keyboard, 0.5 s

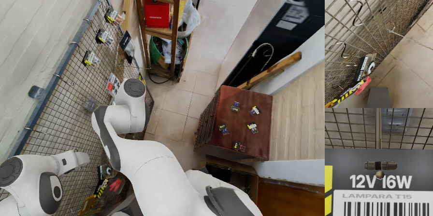R -200 742 256, -37 92 9, 21 -1 98, 41. L -382 718 -20, 0 100 -2, 89 0 45, 78. Camera 1219, -2 95 32, 100 2 0

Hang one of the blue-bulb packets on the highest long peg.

R> a6 f14 w1 i3 j12 x3
